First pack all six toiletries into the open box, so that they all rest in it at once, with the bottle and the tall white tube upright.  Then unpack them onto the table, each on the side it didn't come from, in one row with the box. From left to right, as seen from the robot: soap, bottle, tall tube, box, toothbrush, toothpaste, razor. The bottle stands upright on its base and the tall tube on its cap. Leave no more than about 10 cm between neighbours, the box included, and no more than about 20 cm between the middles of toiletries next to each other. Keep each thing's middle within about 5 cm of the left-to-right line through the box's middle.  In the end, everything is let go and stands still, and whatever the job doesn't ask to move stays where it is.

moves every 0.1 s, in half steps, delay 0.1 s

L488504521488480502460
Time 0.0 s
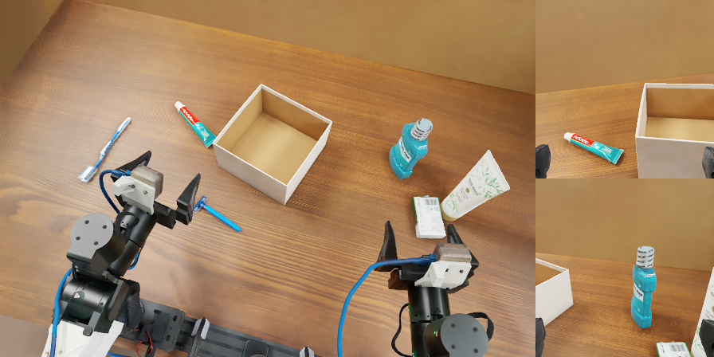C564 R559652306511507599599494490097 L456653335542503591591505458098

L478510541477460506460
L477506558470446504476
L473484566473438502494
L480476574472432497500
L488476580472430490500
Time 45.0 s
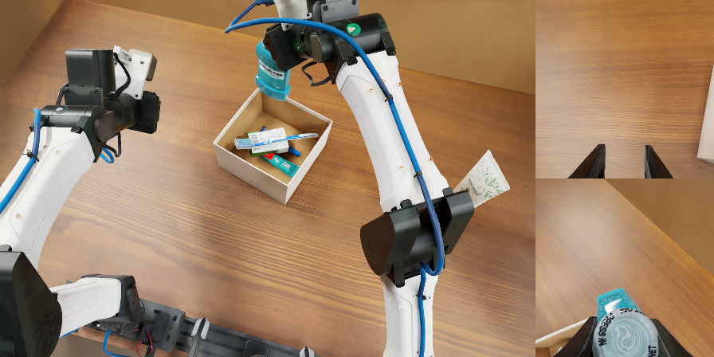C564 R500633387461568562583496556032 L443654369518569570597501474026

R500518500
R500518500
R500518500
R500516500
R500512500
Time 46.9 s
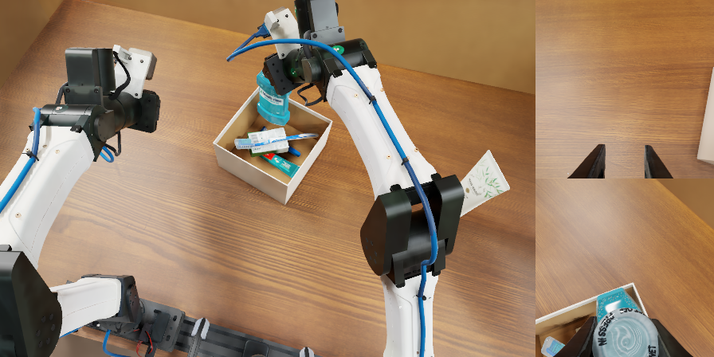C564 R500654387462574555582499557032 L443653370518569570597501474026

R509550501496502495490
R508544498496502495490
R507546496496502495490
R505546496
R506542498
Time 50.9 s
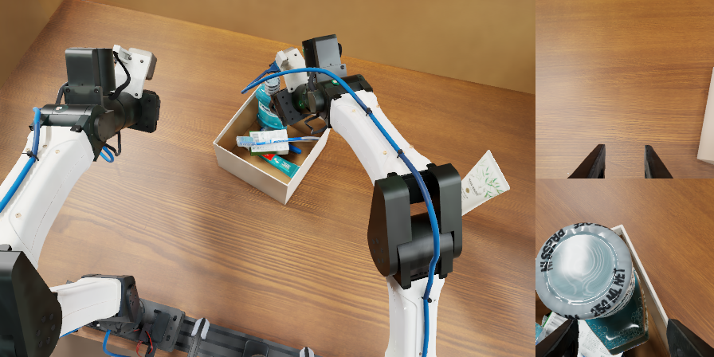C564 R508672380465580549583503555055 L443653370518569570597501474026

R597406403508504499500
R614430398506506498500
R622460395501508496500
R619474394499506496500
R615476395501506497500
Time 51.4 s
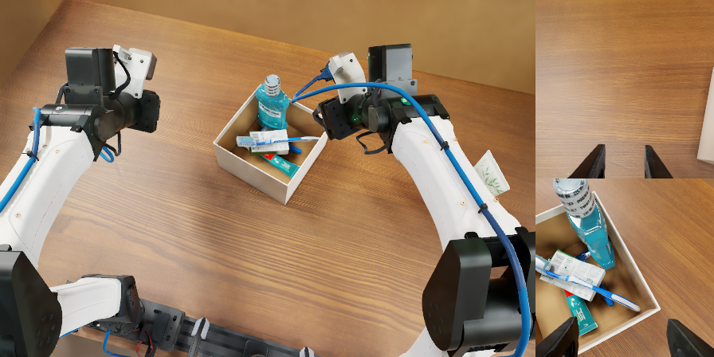C564 R534656360469577555588501547055 L443653370518569570597501474026

R612472397503504497500
R610472397503502497500
R608474400503502497500
R606478400504502499500
R605480403506500498500
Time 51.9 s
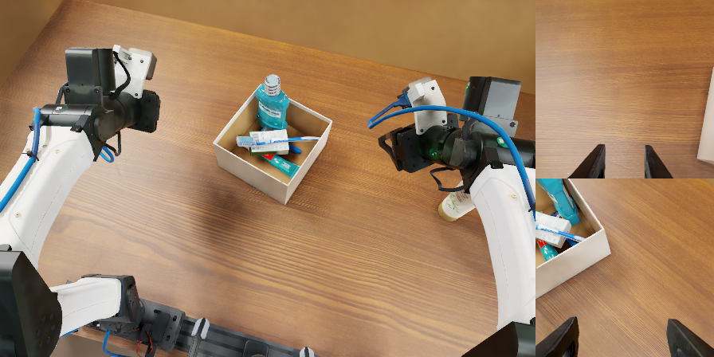C564 R562649341476577559593500537055 L443653370518569570597501474026

R607468409510498497500
R609454414515498493500
R613472419511498496500
R617484426510498497500
R608490425508498498500
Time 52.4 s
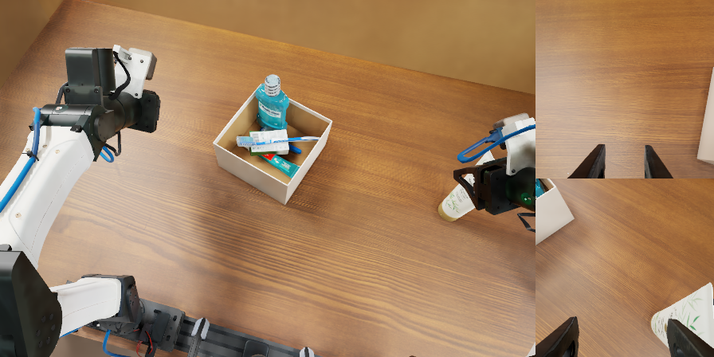C564 R586645323481576562596501528055 L443653370518569570597501474026

R599498428508500499500
R564488452511498494500
R537476478512498492500
R509478495508494493500
R497486499506496498500
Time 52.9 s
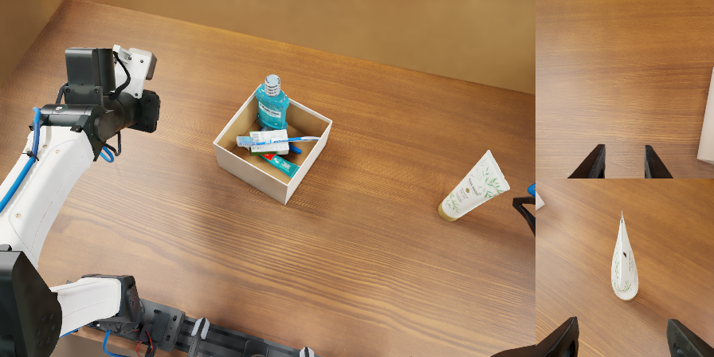C564 R601643313485574566597499524055 L443653370518569570597501474026

R496494499
R495496497
R497496497
R497496497
R497496497
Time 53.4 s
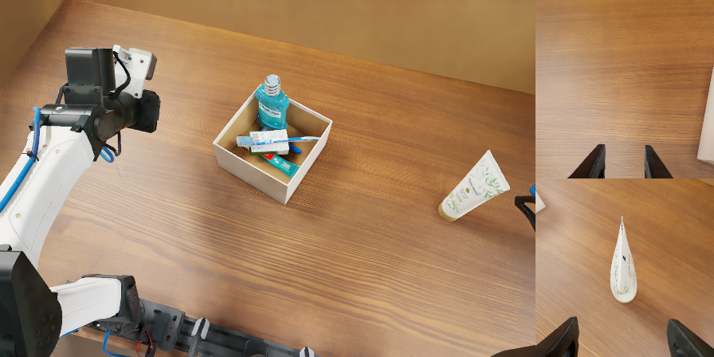C564 R601643313484573566597498525055 L443653370518569570597501474026

R496498499
hold
hold
hold
R480518509495510504500
R462540519490522508500
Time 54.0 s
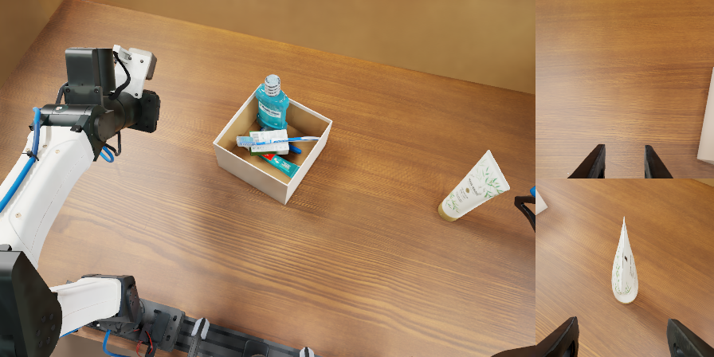C564 R601642313485572567597497525055 L443653370518569570597501474026

R460582545487520511500
R470618562482518516500
R483620558482514514500
R488608546481512512500
R493580530485510507500
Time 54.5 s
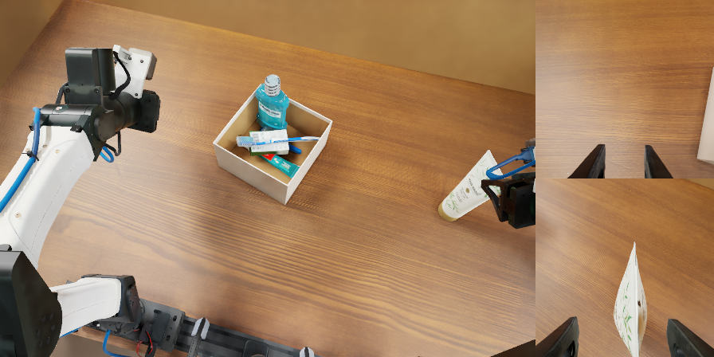C564 R595656327487572568598498521055 L443653370518569570597501474026

R495564523489508504500
R505544515492506502500
R511530513496504501500
R511524507
R508522504494504502500
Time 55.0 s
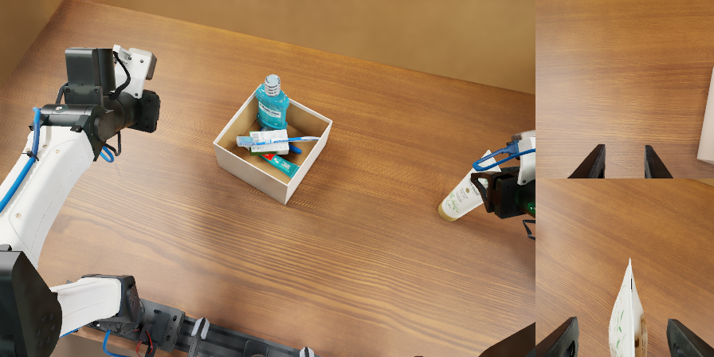C564 R596658331488571569598497520055 L443653370518569570597501474026

R505522503494504502500
R507522502494504502500
R505522503494504502500
R505522503494504502500
R504520501494504502500
R504514499
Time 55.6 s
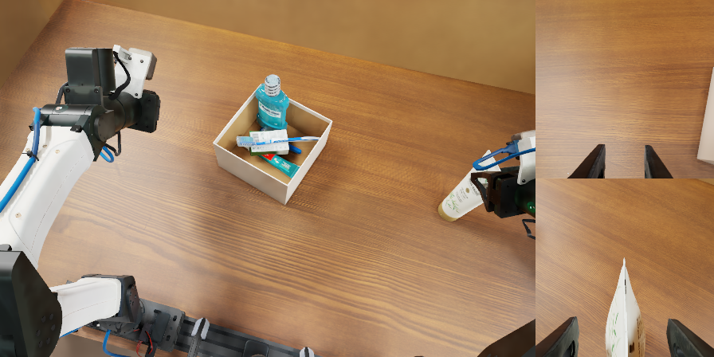C564 R596660331488572568598498519055 L443653370518569570597501474026

R501510497
R499506498
R497504499
R496504499
R496504499
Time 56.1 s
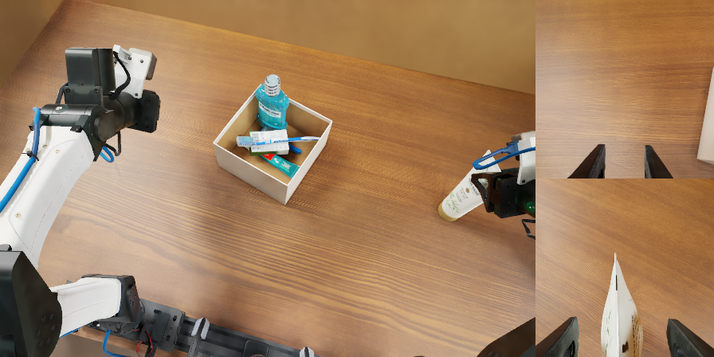C564 R597660331489573568598498518055 L443653370518569570597501474026

R497504499
R497504499
R497504499
hold
hold
hold
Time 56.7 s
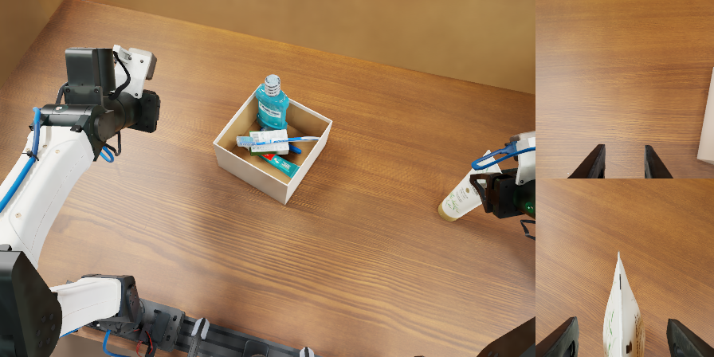C564 R596661331489573567598498518055 L443653370518569570597501474026

hold
R500500500500500500460
R500500500500500500460
R500498500500500500472
R500498500500500500487
R500498500500500500488
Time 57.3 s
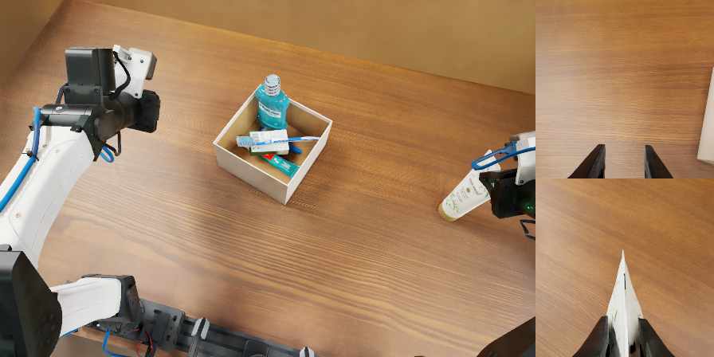C564 R596661331489573567598498518018 L443653370518569570597501474026

R500498500500500500489
R502444508511498494489
R503388516522498489490
R487364519520500489490
R474342523522504489490
R428336530522504491490
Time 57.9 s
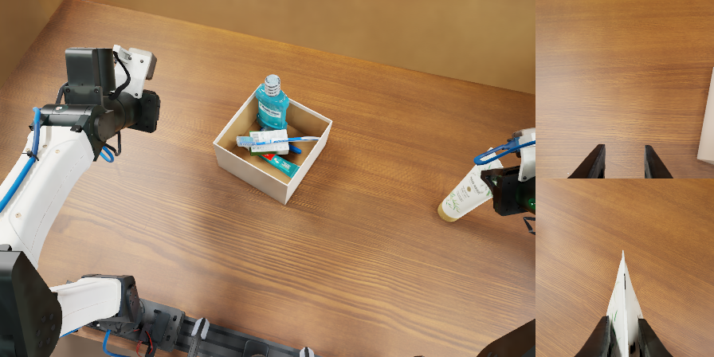C564 R594654331488574566598499518017 L443653370518569570597501474026

R390344531521504493490
R366356535520504498490
R362364534519506500490
R369382538515508501490
R373398541513510502490
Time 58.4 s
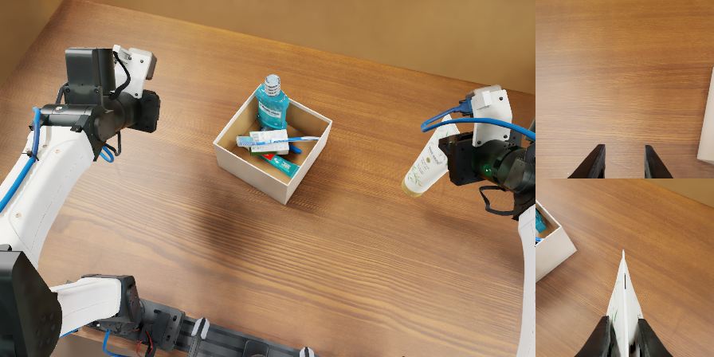C564 R561638340484573566597499525017 L443653370518569570597501474026

R373396543516510503490
R373390543516510503490
R372392546516510505490
R370398546516510505490
R367412545516510503490
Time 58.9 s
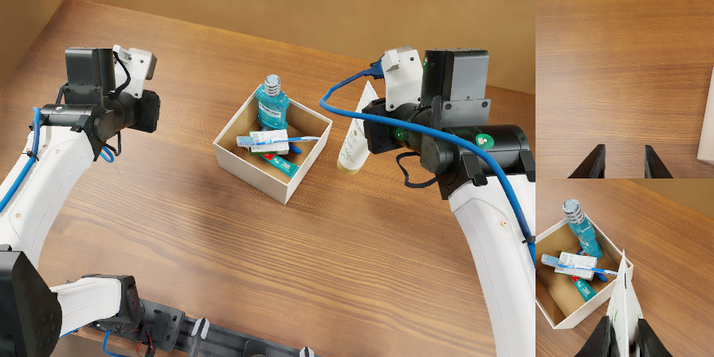C564 R527627347480573566595500530017 L443653370518569570597501474026

R366422546516510503490
R372440546516508503490
R378452546518506505490
R415486530509504501490
R443510519501500497490
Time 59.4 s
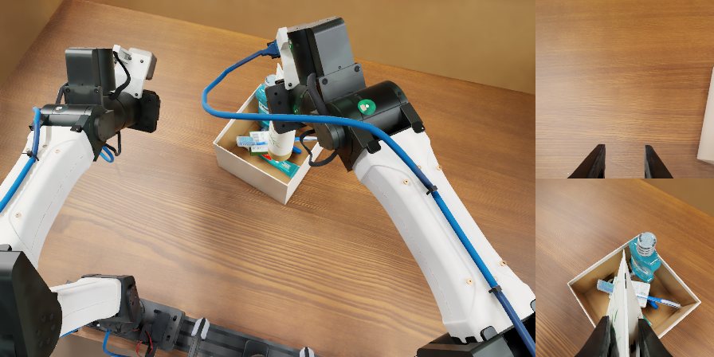C564 R499630353477574563594500535017 L443653370518569570597501474026

R481492512
R500464513511506501490
R508442512516506503490
R508442512516506503490
R508442512516506503490
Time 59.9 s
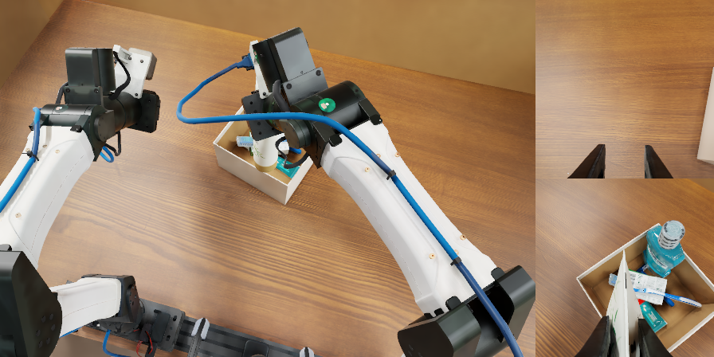C564 R496636353478578559593500536017 L443653370518569570597501474026

R508442512516506503490
R505448509514504504490
R504462505509502503490
R503474501507502502490
R504480499
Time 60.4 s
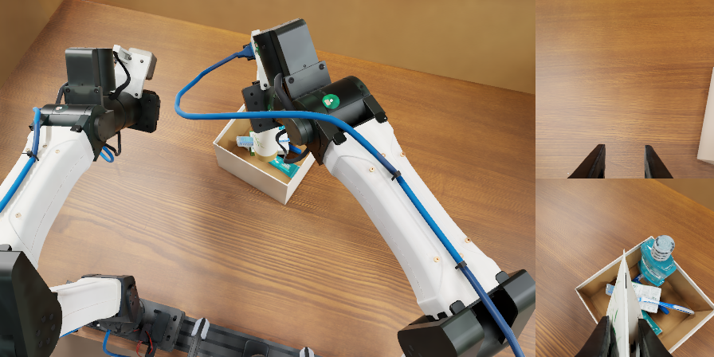C564 R496631355479575563594498534017 L443653370518569570597501474026

R501486497
R501486496
R501486496
R501486496
R499488498
R499492498
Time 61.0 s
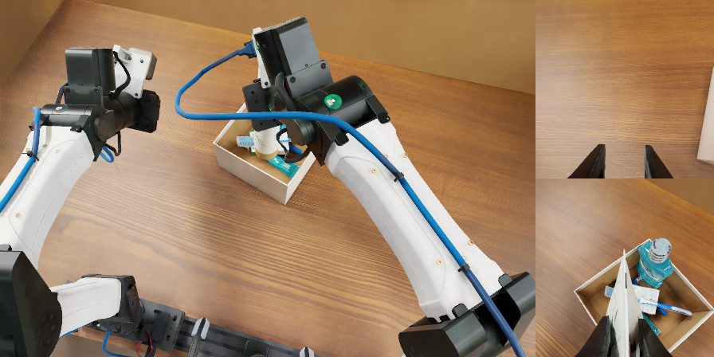C564 R497629355479574564594498533017 L443653370518569570597501474026

hold
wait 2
R503538495497500497490
R507576489491500492490
R509608482487500492490
R508628480484502490490
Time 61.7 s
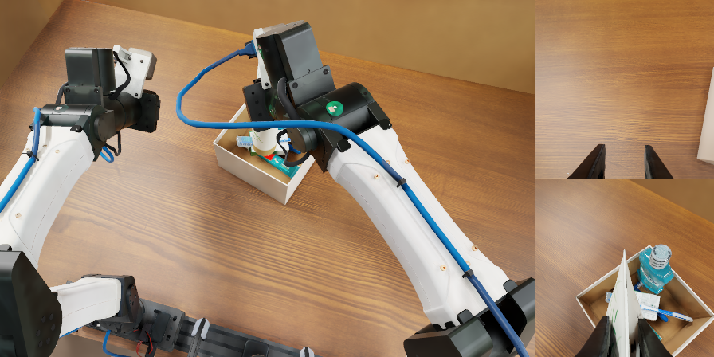C564 R497633355478572566594498533017 L443653370518569570597501474026

R504622486485502492490
R503608484488502495490
R504594486491500497490
R506594485492500496490
R508600485490500495490
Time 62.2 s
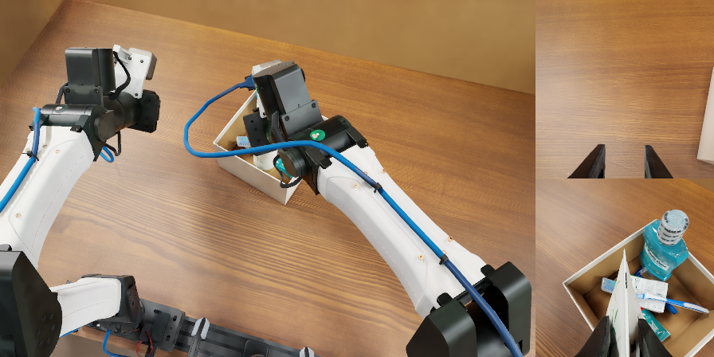C564 R496649355479573565594498533017 L443653370518569570597501474026

R508604485488500495490
R508596485487500494490
R508590485487500494490
R504560492492500496490
R500536500497500499490
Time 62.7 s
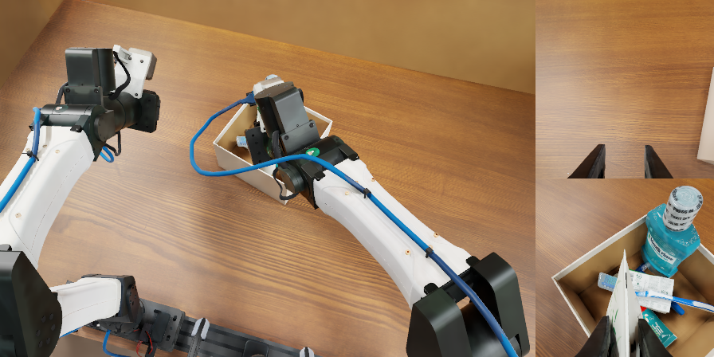C564 R496656355478571567594498533017 L443653370518569570597501474026

R501534497
R504540492492500496490
R505544490490500495490
R505544490490500495490
R505544490490500495490
R505544490490500495490
R505544490490500495490
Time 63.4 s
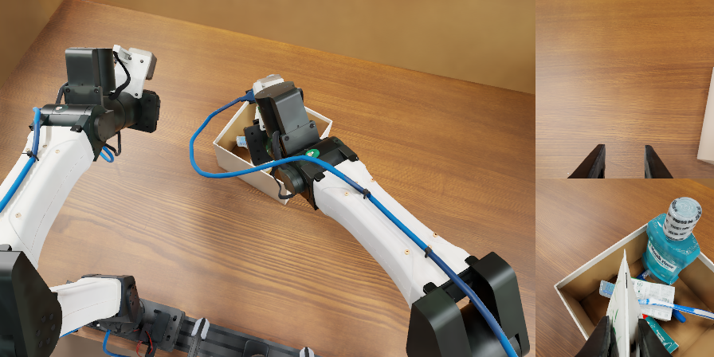C564 R495655356478570567594499533017 L443653370518569570597501474026

R504538492491500497490
R503528495493500498490
R501522497
R500516500
R500510500
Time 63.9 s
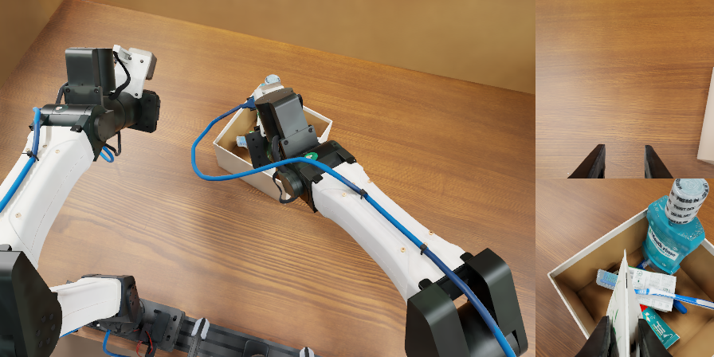C564 R496660355479573565595498533017 L443653370518569570597501474026

hold
hold
hold
R500498500500500500526
R500498500500500500526
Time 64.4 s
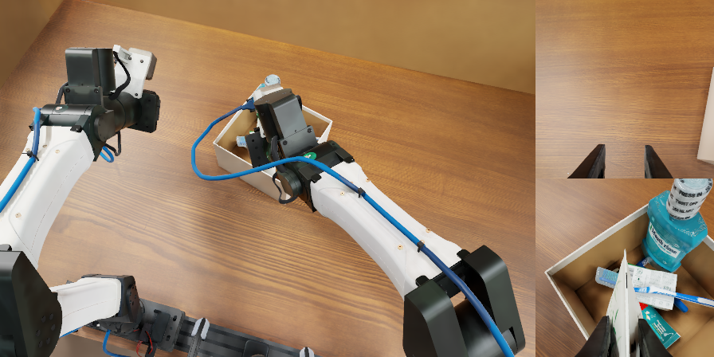C564 R496660355479573565595498533024 L443653370518569570597501474026

R500498500500500500517
hold
R509500476495500497500 L518496509497500499536
R519500454492500496500 L535492518496498499536
R522480438492500496500 L557482526494494500517
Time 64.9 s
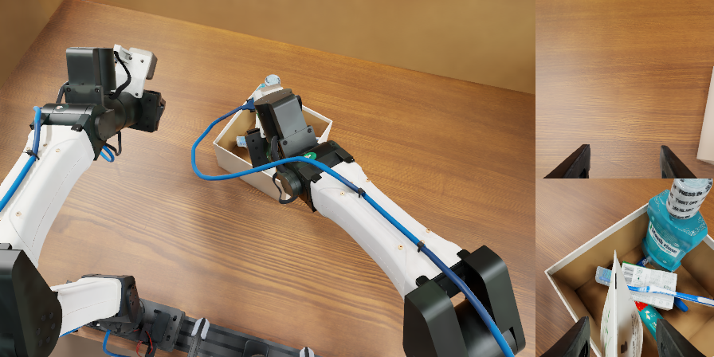C564 R497661353480575563595498532041 L445654371518570569597500474062

R519458437 L569474524493490498500
R517442442 L584468525493486498500
R519444443 L595468526493486498500
R546440454501508502500 L603470525491486499500
R569434465501516502500 L602470524491486499500
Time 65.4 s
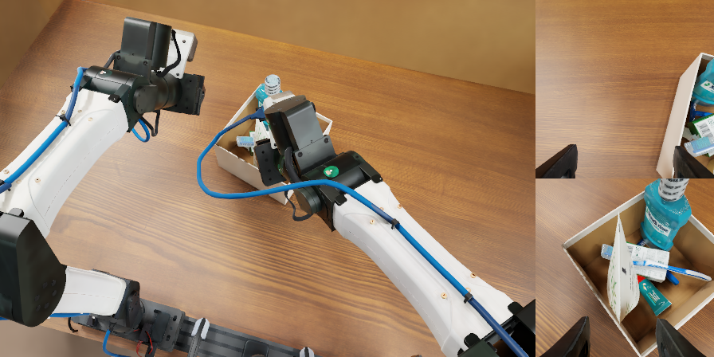C564 R501650341479576562594499533042 L465649374518575563597498474062

R605460472490528501500 L604474521492486501500
R632484480481536500500 L605476520494486500500
R647518494472540499500 L605486512494488502500
R649538504468542500500 L603494507497490503500
R648540509467540502500 L587504495499494504500
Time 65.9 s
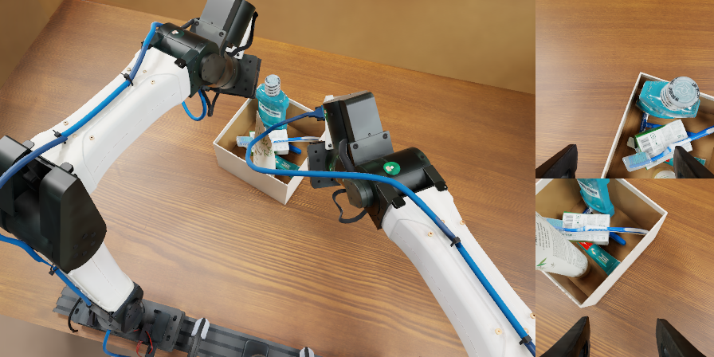C564 R530650336497585552600499508042 L489646376515580558597498476062

R646542509467538502500 L572510489502496506500
R641538507470536504500 L537506490501494504500
R634530505473536502500 L512500498503494503500
R592508510486524502500 L497496503503494501500
R551490515498512501500 L497496505
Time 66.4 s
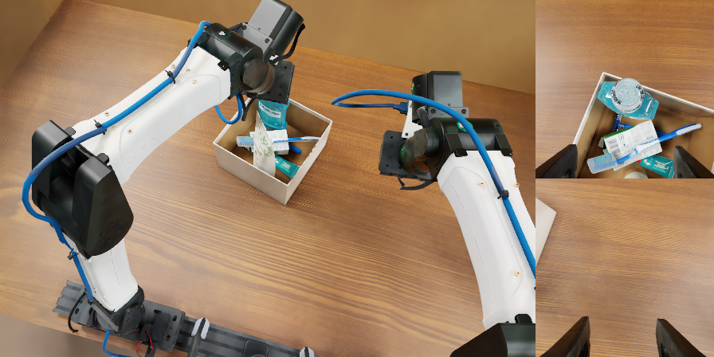C564 R561658336509594533597499476042 L498647374514581557597500477062

R516484512 L497496505
R504492507 L497496505
L497496503
L499496503
hold
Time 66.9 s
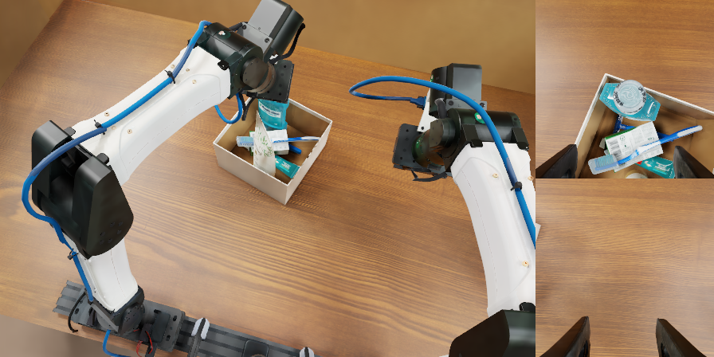C564 R562656337510593534597499475042 L498647375513580558598500478062

hold
hold
hold
hold
hold
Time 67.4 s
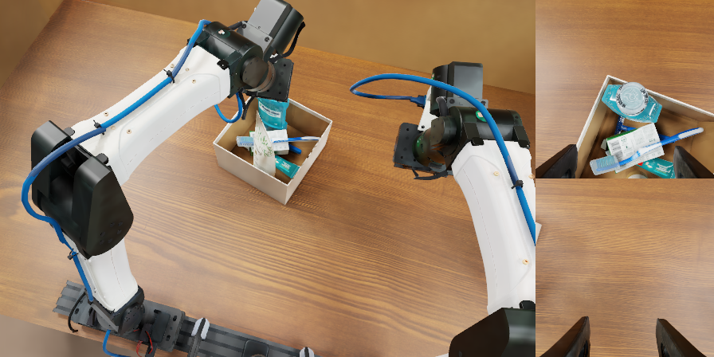C564 R562656337509594534597499476042 L497646375513580559598500478062

hold
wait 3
L499534509495502504500
L497568518491504505500
L502588533491506505500
L503600537491506505500
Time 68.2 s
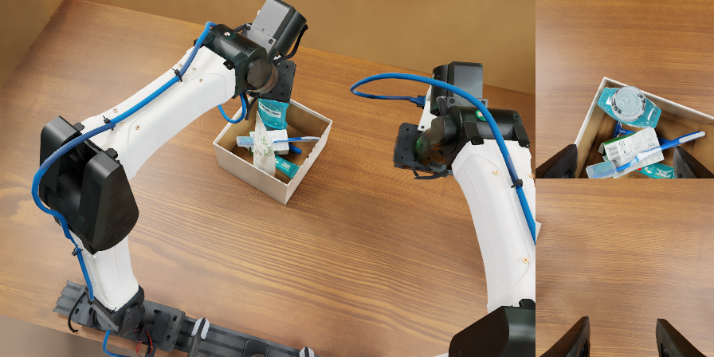C564 R562656337509594534597499476042 L500652378513580558597501478062

L497590535491504505500
L492576528492504502500
L492556520494504502500
L490546516
L499526511498502501500
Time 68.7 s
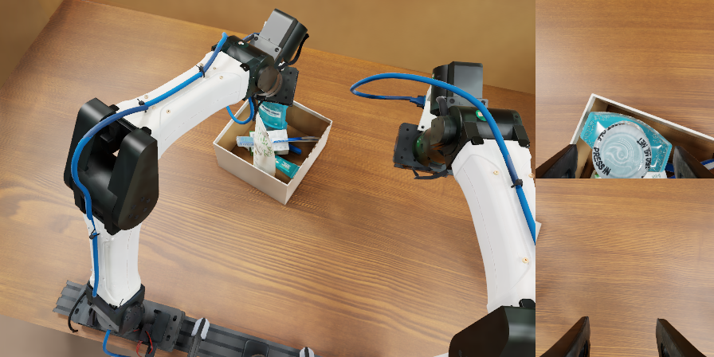C564 R562656337509594534597499476042 L501664385512581557597502477062

L509508510503500497500
L507500508
L502498506
L499500504
L499502504
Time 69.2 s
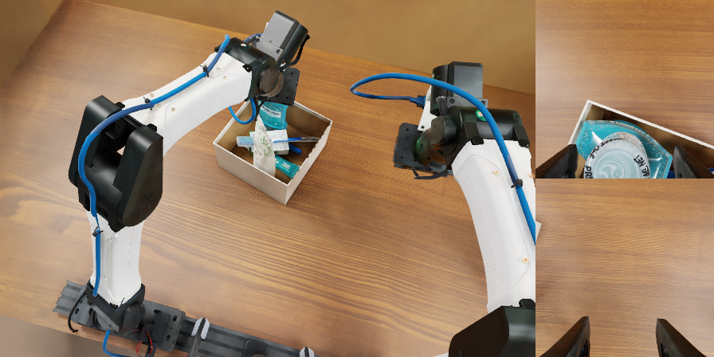C564 R562656337509594534597499476042 L502664386513581558597501477062

L499502504
L499500504
L499502503
L496504501
L496504501
L497504499
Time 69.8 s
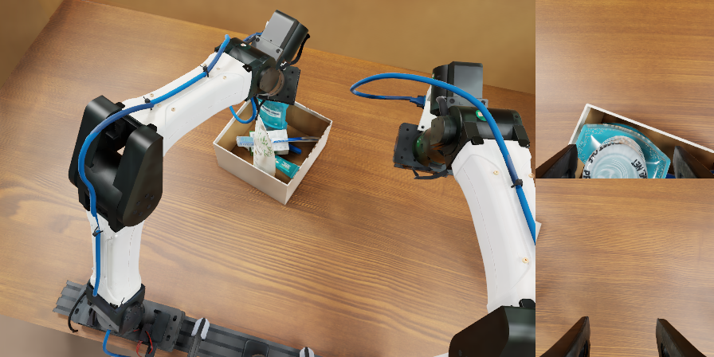C564 R562656337509594534597499476042 L503663386514580559597500477062

L497506497
L497506497
L499506496
L499506496
L499504496
L497504497
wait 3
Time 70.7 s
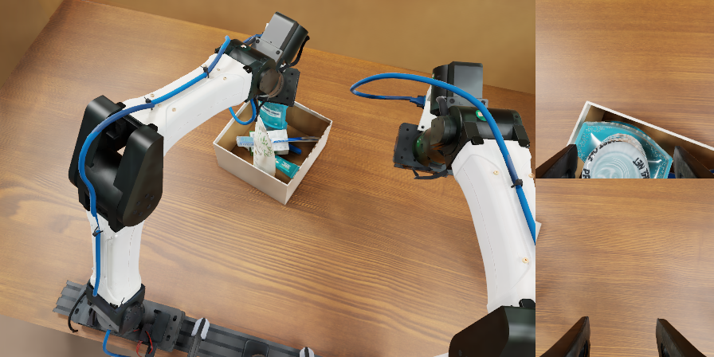C564 R562656337509594534597499476042 L502665386513580558597501477062

hold
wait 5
L502496499500502500460
L502496499500502500460
L502496499500500500476
L502496499500500500485
